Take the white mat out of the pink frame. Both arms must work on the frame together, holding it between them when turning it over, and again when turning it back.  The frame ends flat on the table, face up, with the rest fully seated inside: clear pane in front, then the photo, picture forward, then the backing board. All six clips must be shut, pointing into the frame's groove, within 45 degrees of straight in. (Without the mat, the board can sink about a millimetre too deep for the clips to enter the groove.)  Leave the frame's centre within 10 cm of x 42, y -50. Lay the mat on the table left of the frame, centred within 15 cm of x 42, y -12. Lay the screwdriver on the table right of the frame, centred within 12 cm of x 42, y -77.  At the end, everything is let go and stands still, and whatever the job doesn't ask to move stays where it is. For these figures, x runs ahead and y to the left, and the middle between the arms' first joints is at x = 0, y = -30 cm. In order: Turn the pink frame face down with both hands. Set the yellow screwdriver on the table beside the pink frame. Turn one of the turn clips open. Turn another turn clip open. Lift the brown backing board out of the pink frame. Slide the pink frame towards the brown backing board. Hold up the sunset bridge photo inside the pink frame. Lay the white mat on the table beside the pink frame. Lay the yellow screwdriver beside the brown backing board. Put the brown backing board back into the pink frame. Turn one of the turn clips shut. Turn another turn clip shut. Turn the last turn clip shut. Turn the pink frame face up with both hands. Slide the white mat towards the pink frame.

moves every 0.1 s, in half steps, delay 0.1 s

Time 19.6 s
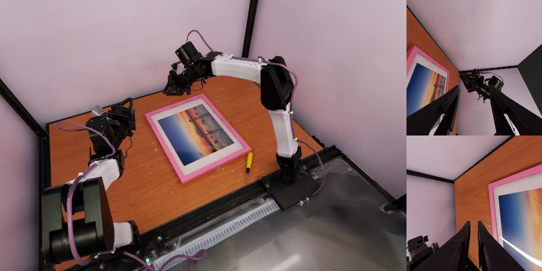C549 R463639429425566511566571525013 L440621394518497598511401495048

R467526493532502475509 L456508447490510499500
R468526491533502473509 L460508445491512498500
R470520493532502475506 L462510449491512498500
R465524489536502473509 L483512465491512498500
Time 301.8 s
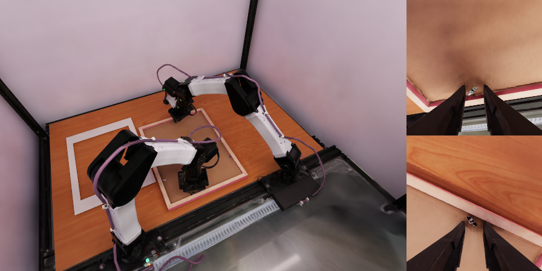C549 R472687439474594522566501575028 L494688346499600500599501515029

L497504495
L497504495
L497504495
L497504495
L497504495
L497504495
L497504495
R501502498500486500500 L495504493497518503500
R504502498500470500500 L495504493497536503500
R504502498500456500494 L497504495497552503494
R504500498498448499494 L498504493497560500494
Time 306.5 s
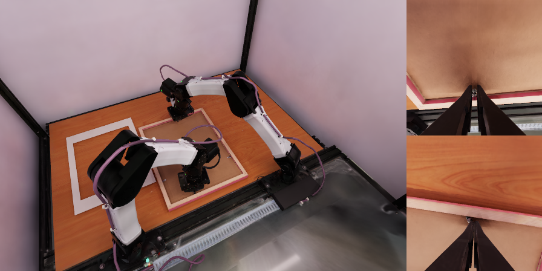C549 R472687439481595526585502552000 L494688346498600502596501528007

R502502501501502498514 L502502491496492499494
R502500501501500498512 L502502491496492499494
R500502500500500500511 L502502491496492499494
R496502499 L502502491496492499494
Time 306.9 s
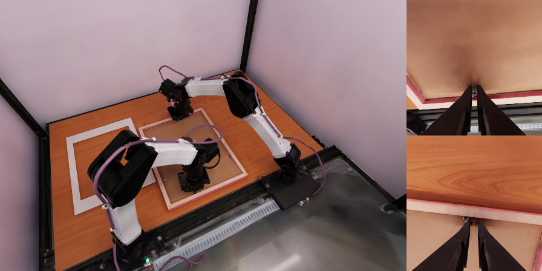C549 R473687440484594529586499551012 L494688346498600502596501529007

R494502498 L502502491496492499494
R496502499 L502502491496492499494
R491476492497492503518 L502502491496494499494
R485450487497488503518 L502502491496494499494
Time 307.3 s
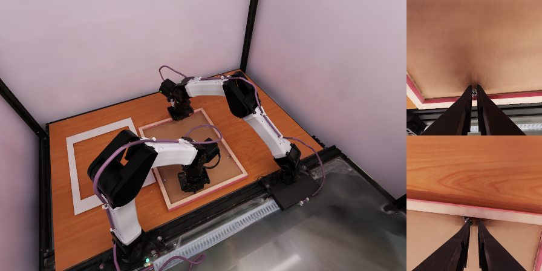C549 R473687440484594529586499550015 L494688346498600502595501530007

R483450489497488503512 L502502491496496499494
R489460491500490503500 L502502491496496499494
R499478492500492500500 L502502491496496499494
R505488491500492497500 L502502491496496499494
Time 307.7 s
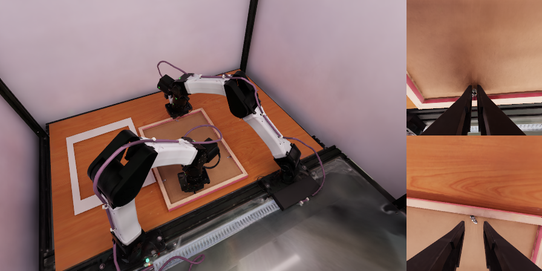C549 R471682440481594528585502552029 L494688346498600502595501530007

R505488491500494497500 L502502491496496499494
R506488492500494497500 L502502491496496499494
R504488493 L502502491
R501488496 L502502491
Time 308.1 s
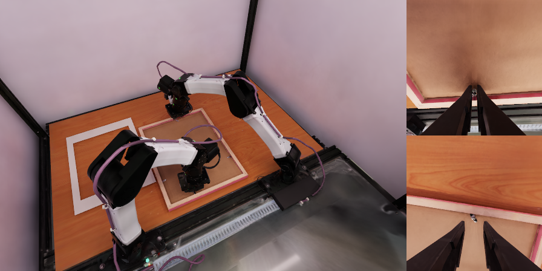C549 R471682439482594527584501554029 L494688346498600502595501531007

R500486497 L502502491
R500486500 L502502491
R500486500 L502502491
R499486502 L502502491
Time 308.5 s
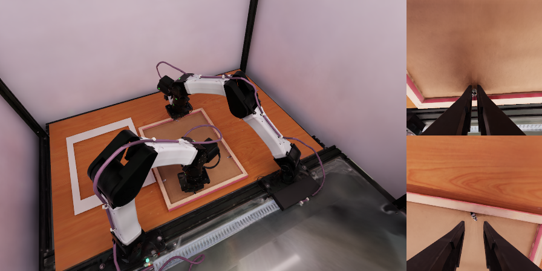C549 R471682438482595526583500555029 L494688346498600502595501531007

R499486502 L502502491
R499488502 L502502491
R499492502 L502502491
L502502491
L502502491
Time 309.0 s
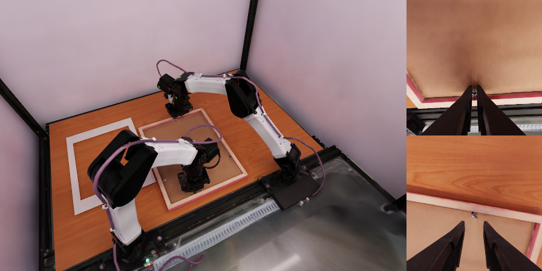C549 R471680438481594527583501555029 L494688346498600502595501531007

R502504501 L502502491
R502504501 L502502491
R502504501 L502502491
L502502491
L502502491
L502502491
R499510502500510500500 L502502491
R499518502500518500500 L502502491
R497526503500524500500 L502502491
R497530503501528498500 L502502491
R497534503501524496500 L502502491
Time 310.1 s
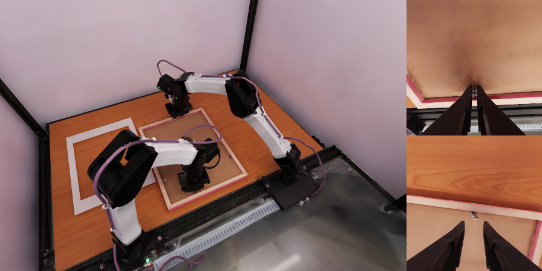C549 R471680438481594528586502550029 L494688346498600502595501531007

R499540504501518496500 L502502491
R499544507501512496500 L502502491
R501546508501508496500 L502502491
R501546508501506496500 L502502491
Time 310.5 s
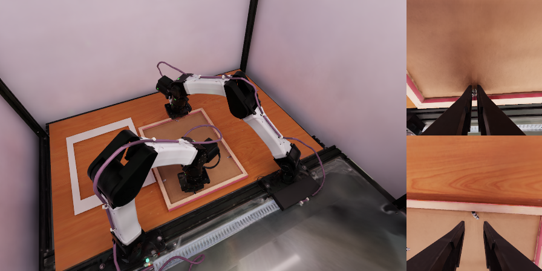C549 R471681438483594529589503545029 L494688346498600502595501531007

R502546507502506494500 L502502491
R503546505501506493500 L502502491
R503544505501506493500 L502502491
R503544505501504493500 L502502491
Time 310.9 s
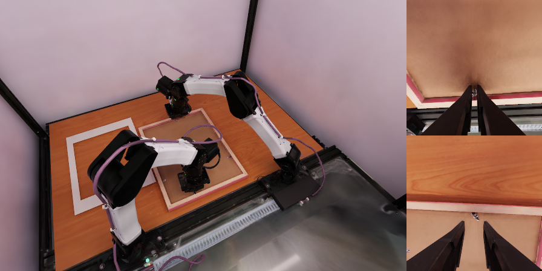C549 R471682438482594529590503544029 L494688346498600502595501531007

R503542505501504493500 L502502491
R502536504500504494500 L502502491
R499520504 L502502491
R495500503 L502502491
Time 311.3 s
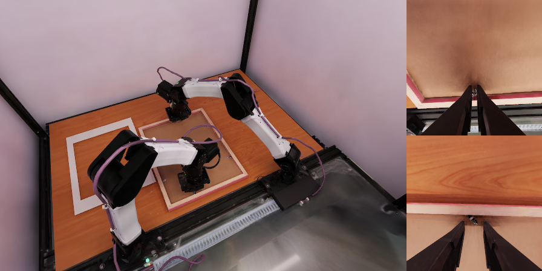C549 R472687438486595529591500542029 L494688346498600502595501531007

R495496503 L502502491
R495496503 L502502491
R496498502 L502502491
L502502491
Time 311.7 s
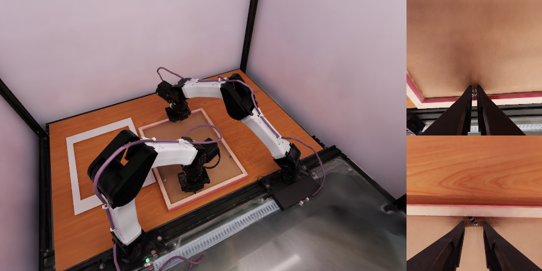C549 R471687438486595529591500542029 L494688346498600502595501531007

L502502491
L502502491
R500498500502482501500 L502502491
R501498498502466501500 L502502491
R504498498500452500493 L502502491
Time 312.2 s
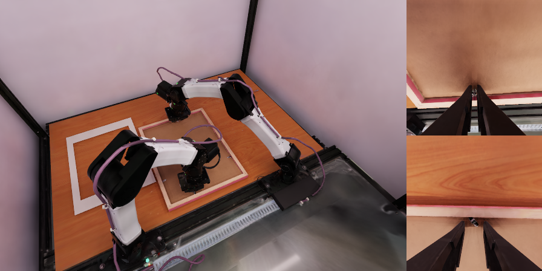C549 R471687439485594530590500543029 L494688346498600502595501531007

R508498496497442500493 L502502491
R511498493496438499491 L502502491
R512498492494434498495 L502502491
R512498492496434499493 L502502491
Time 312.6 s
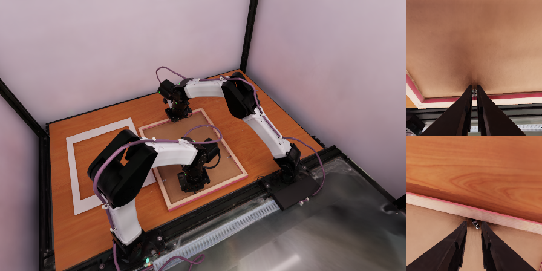C549 R470687439479594527578500563021 L494688346498600502595501531007

R509498492497432500500 L502502491
R508498494496432502493 L502502491
R507498495496432502495 L502502491
R507498495497448503500 L502502491
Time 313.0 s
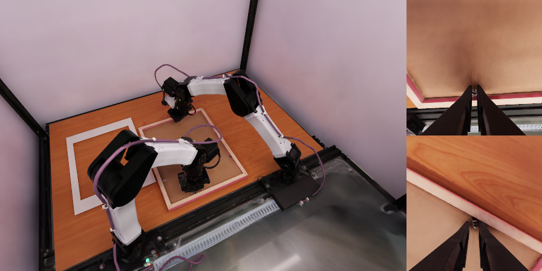C549 R470687439473594519558500582013 L494688346498600502595501531007

R507498495499464502500 L502502491
R507498495499478502489 L502502491
R505498497497486503489 L502502491
R505498494496490502493 L502502491
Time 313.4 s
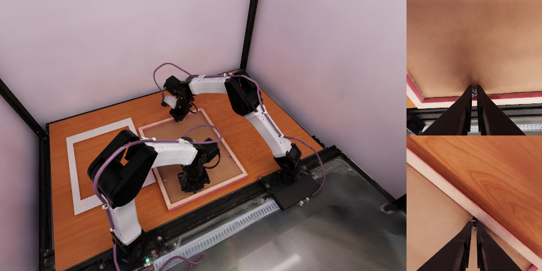C549 R470687439471594516544499590008 L494688346498600502595501532007

R507498495496492502494 L502502491
R507498495496496502494 L502502491
R507498495496512502494 L502502491
R507500495496528502494 L502502491
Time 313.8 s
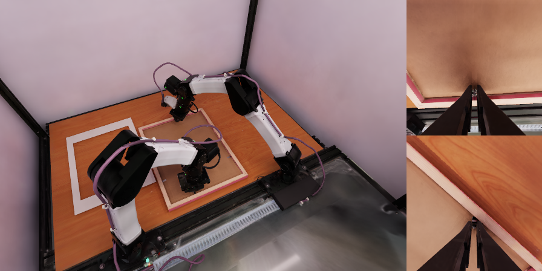C549 R470687439470594515541499591007 L494688346498600502595501532007

R507500495494542500494 L502502491
R507498495496550499494 L502502491
R508498499497558497494 L502502491
R508498499498560496494 L502502491
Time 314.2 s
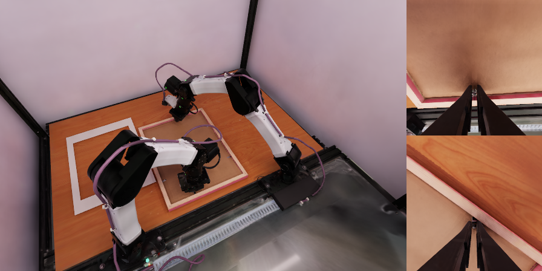C549 R471687439470594517553502585007 L494688346498600502595501532007

R508498499500560497494 L502502491
R507498498500562497494 L502502491
R508498496498562496494 L502502491
R507498495498562496494 L502502491
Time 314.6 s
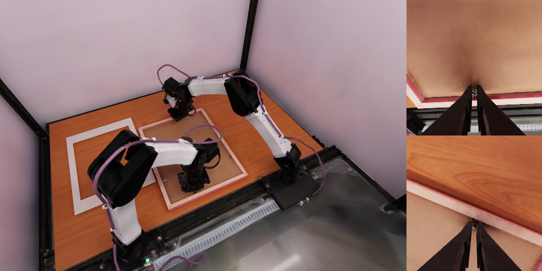C549 R471687440475594524571502570007 L494688346498600502595501532007

R505498497498546496494 L502502491
R504498495498532496494 L502502491
R504498495498520496494 L502502491
R504498495500514497494 L502502491
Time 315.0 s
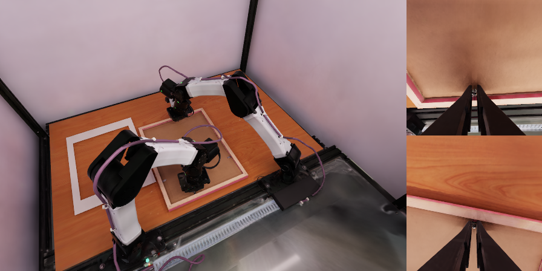C549 R471687440479594527583502556007 L494688346498600502595501532007

R502498494500512497494 L502502491
R502498494500510497494 L502502491
R502498494500508497494 L502502491
R502498494 L501502493
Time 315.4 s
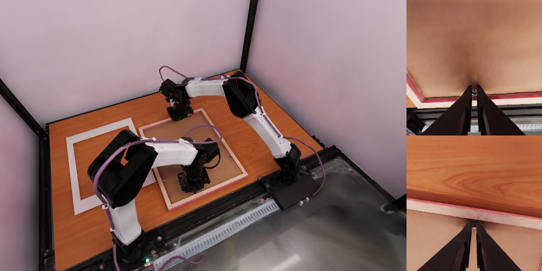C549 R472687440480594528585502552007 L494688346498600502595501532007

R501498496 L501502493
R501498496 L501502493
R500498497 L501502493
L501502493
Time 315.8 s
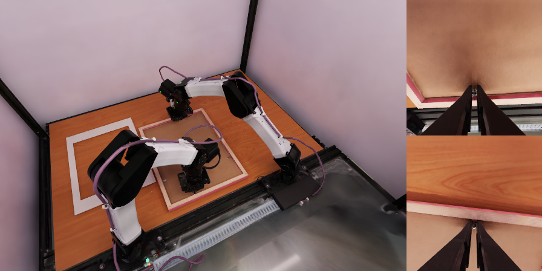C549 R472687440481594528587502550007 L494688346498600502595501532007

L501502493
L501502493
L501502493
L501502493
L501502493
R498498499501498498514 L501502493496500499514
R498498499501498498506 L501502493496500499506
L501502493
R496498507 L505502497
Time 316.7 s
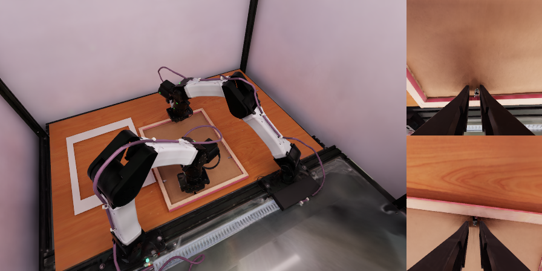C549 R472687438484595527586500551015 L494688346498600501595502532014

R498498514 L504502495
R498498514 L503502497
R498498514 L503502497
R497472513 L503476497
R495444509 L503448497
R505424512500506518500 L521428528510498503500
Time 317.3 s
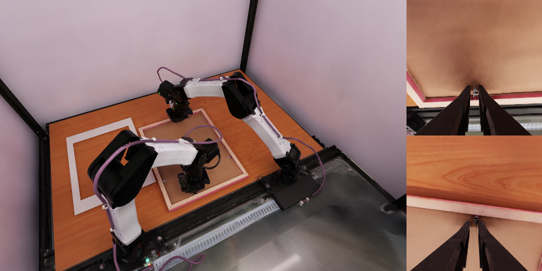C549 R472686438483595528585500552013 L494688345498600499595502532013

R524418515498512530500 L541408566525496508500
R539426512496516536500 L558420596538494508507
R531416519500518544500 L556448607542492512507
R512416523501518548500 L540474602541492513500
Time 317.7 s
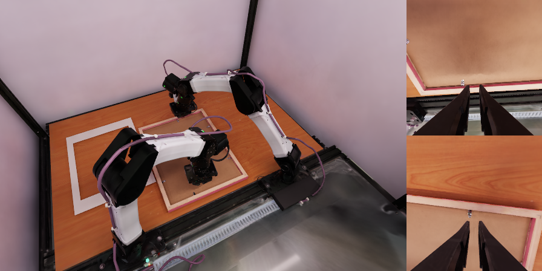C549 R476679439477593527587507549013 L501679350496600504595502531016

R507428516501516548500 L538480605542490515506
R510440513500516547500 L545472614548492511506
R515444513498516546500 L553464620550492508500
R519440518498516546500 L557464621553492508506
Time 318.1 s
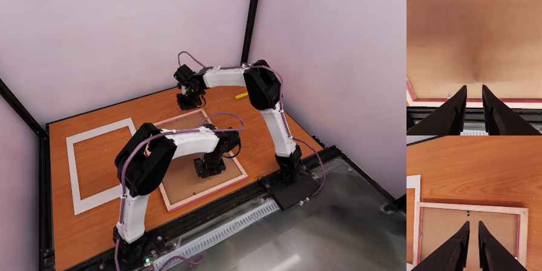C549 R480671441463588530588522542013 L507681360487598514594508533024

R520436520500516547500 L558462624553492508506
R521438518500514547500 L556462623553492508500
R523442516501514548506 L556460623555492507506
R523442516501514548506 L553456623555492507506
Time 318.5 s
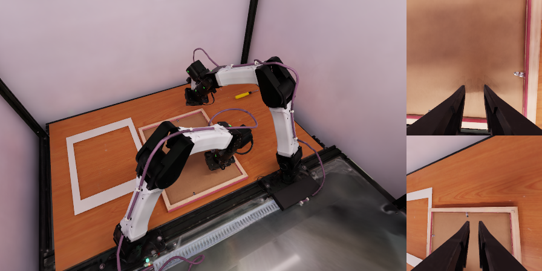C549 R486665444452581533586537535014 L514683373480594528593509535031

R524444515501514548500 L555452622555492507500
R524440518501512548500 L556458623555492507500
R526438516501512548500 L554464619553492508500
R523440516501512548500 L548468611550492508500
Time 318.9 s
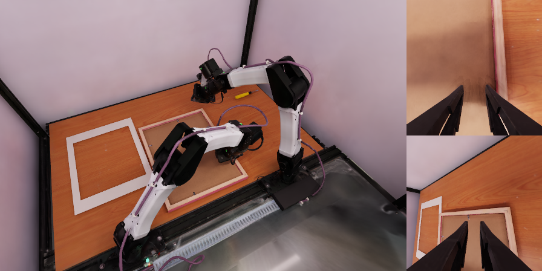C549 R492661447442572537581551528018 L522684386475587542592508538035

R531436516502514554505 L530462585540492505500
R537432518502514557505 L520452561534494500500
R546426520503516562506 L511450543527496496500
R546418523504516564500 L510450537525496495500
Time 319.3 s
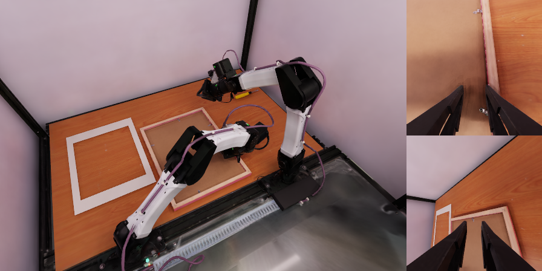C549 R500657450433561542572566521023 L526687394470581550591510539035

R544416522504516566505 L510450537524496494500
R541414519504514566500 L510450537524496494500
R543416518506514565505 L511452533522496492500
R547416516506514565500 L511460527518496494500
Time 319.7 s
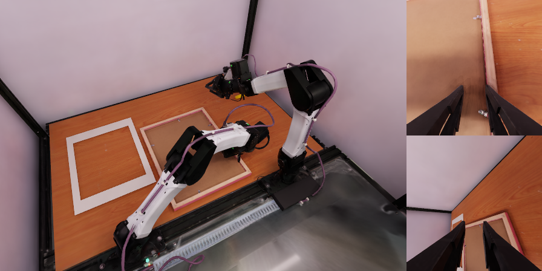C549 R509650455425543551556582512028 L526685395469579553591509540035

R550414516507514566505 L509468521514498493500
R551412514508512565500 L504478511507498495500
R554410514508512565505 L497490503
R553408511510512563500 L494494498
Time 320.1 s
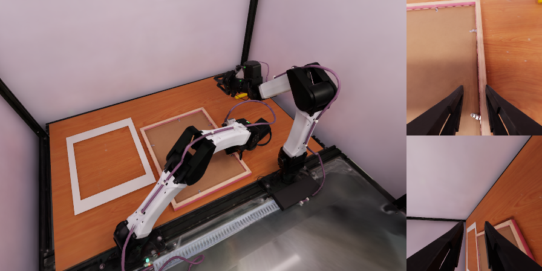C549 R518644460423523559534594507033 L528682399471576558591503542035

R556410508510512563505 L494494498
R557414506508512562500 L495494496
R559420508508514562505 L495494496
R560428509505514562500 L498494496
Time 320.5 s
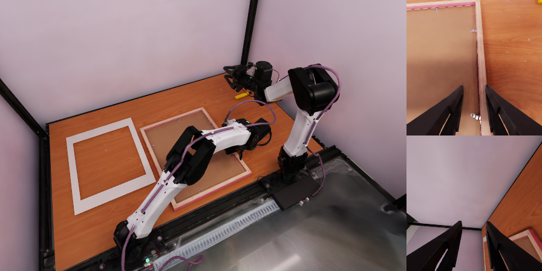C549 R527633464426501568508599507039 L528682399471576558591503542035

R543452502504508545500 L497494497
R543462505501508543500 L498494496
R543466502502508538500 L500496497
R544468503500510537500
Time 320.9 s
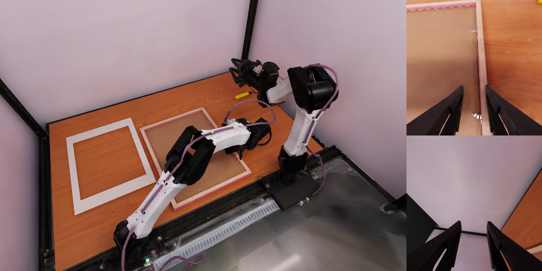C549 R533626466432485571488599509041 L528681398470576558591503542035

R536480501500508528500
R530482499499506526505
R527488499499506523505 L501504498
R528492500499506523500
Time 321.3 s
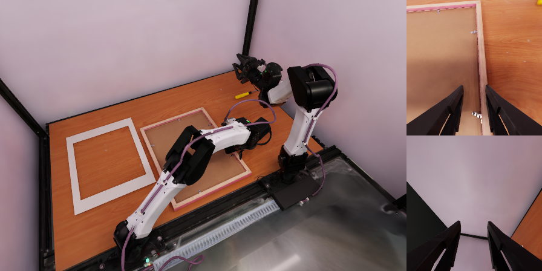C549 R538621468437477574476597510044 L528680398471576558591503542035

R528494500499506520500
R527494499500506518500
R525492498499506517500
R525494498499506517500
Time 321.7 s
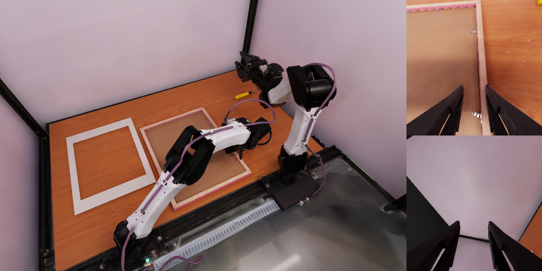C549 R540620469441472576469594510045 L528680398471576558591503542035

R521498497498504514500
R517500496501504511500
R512504495501502508500
R511506493500502506500
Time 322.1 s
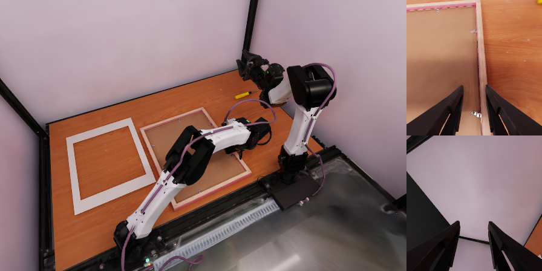C549 R542618469444470577464593511045 L528681398471576558591503542035

R509506492
R509506492
R508506494
R505504497
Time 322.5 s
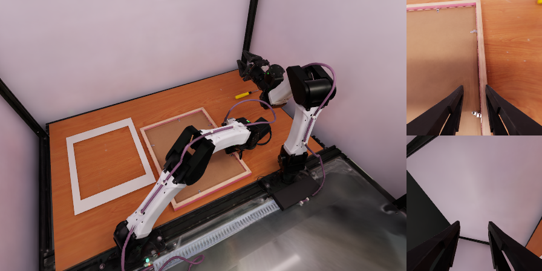C549 R543618469445469577463592511045 L528681398471576558591503542035

hold
hold
hold
hold
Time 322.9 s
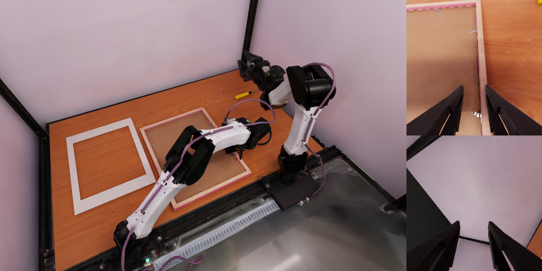C549 R544618469445468577462592512045 L528681398471576558591503542035

hold
L503502505
L508502509500498500500
L513500513502496501500
L518504515
L511520512499494504500
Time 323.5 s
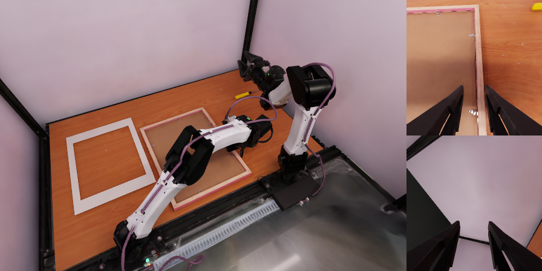C549 R544618469445468577462592512045 L530677400473576559591500542035

L497538503494496510500
L491542498494496510500
L491536498494498510500
L496530499496498507500
